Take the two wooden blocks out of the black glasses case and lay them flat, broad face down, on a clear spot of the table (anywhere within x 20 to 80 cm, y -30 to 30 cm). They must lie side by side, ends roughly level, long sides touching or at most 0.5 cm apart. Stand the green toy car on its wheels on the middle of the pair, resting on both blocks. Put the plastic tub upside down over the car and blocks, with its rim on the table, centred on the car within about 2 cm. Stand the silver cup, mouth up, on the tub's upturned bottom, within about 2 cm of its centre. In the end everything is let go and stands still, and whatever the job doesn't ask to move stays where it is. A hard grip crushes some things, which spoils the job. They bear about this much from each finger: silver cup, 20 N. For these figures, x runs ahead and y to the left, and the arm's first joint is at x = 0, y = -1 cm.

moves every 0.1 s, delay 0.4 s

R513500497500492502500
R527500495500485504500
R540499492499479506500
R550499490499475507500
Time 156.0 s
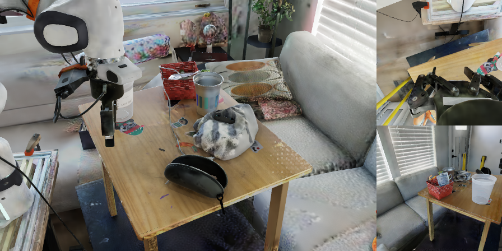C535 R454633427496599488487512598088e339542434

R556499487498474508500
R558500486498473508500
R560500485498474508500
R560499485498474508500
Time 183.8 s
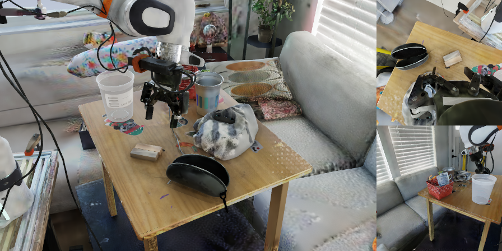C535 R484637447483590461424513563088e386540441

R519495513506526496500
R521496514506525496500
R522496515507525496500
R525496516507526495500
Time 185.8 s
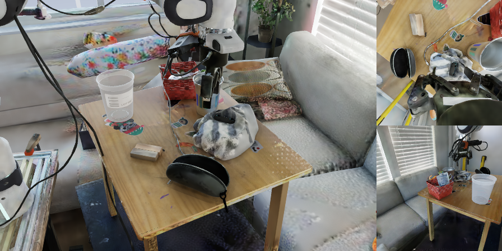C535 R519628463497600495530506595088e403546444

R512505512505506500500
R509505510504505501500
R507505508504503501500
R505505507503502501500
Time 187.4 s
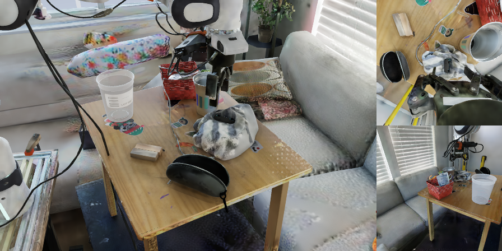C535 R525629468499600500541501591088e407549445

R499499499
R498499499
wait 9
R498501500
R498501500
R498501500
R498512500500499501460
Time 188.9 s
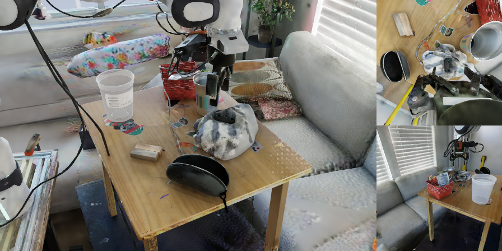C535 R525629467500600500542500591088e407549445

R497523501500499500460
R498530501500499500460
R501534501500499499467
R502534500500499499476
R504534500500499499485
R506530500500499499495
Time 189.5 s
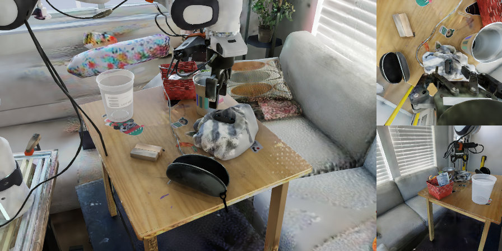C535 R524632468498600500542501591070e407549445

R507526501
R508522501
R507523501
R506526501
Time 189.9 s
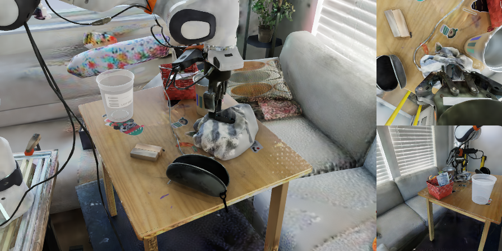C535 R522641468498600499541501591041e407549445

R505530501
R504527501
R506519501
R505516502
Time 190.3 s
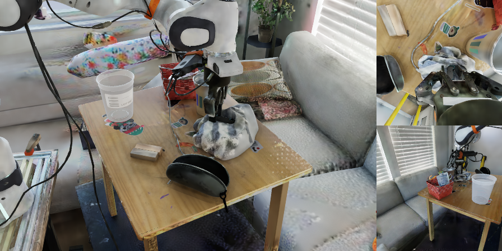C535 R523644468499600500541501591042e408549445

R505516501
R505516501500499500466
R505516501500499500466
R505516501500499500469
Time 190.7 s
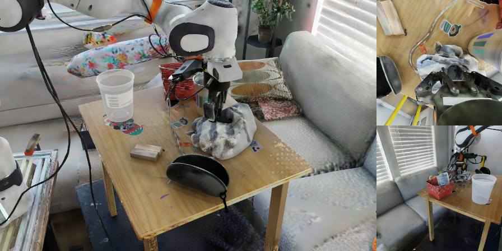C535 R523647467499600500541501591042e409550445

R504516499500499501478
R504516499500499501479
R504516499500499501479
R504516499
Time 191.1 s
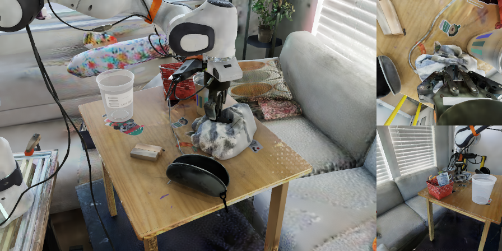C535 R523647468500600500541500591029e409550445

R504515499
R504515499
R504515499
R504508499
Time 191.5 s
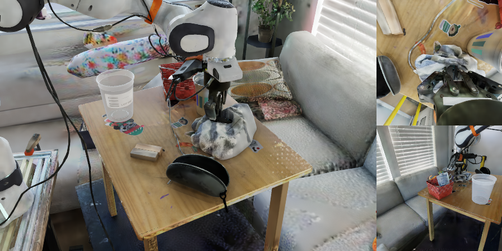C535 R523648468500600500541500591028e409550445

R504501499
R504494499
R504487499
R503476499
R503467500
R503457500
R502450500
R502459500
R502472500
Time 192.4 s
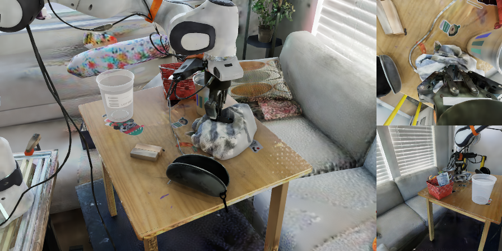C535 R524646468499600500541500591028e409550445

R502485500
R502492500
R502494500
R503494500
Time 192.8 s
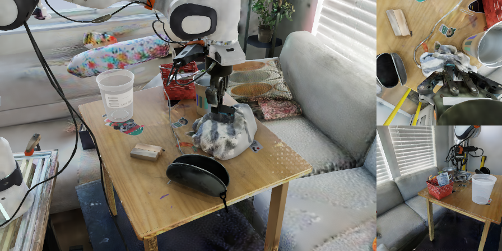C535 R524635468499600500541500591028e407549445

R503496500
R503498500
R502501500
R502502499
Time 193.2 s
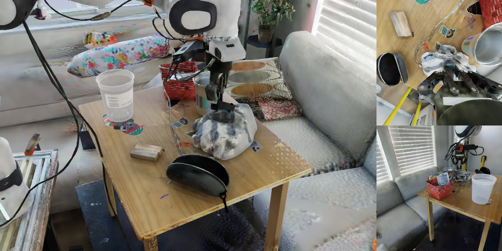C535 R524633468499600500541500591028e407548445

R501502499
hold
hold
hold
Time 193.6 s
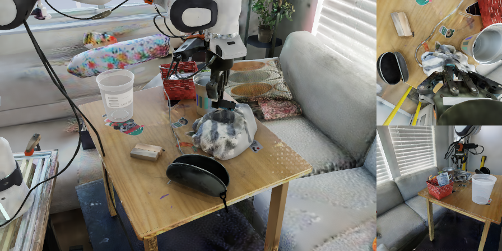C535 R524632468499600500540500591028e407548445

hold
R486500495504499498490
R472501490510498496490
R459501486514498494490
R448499483518498493490
R440498483519498492490
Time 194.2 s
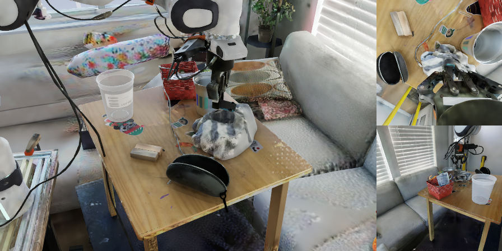C535 R524633468499600500540500592028e407548444

R437498484519498492490
R436501484518499491490
R437503483518499491490
R439504483518499491490
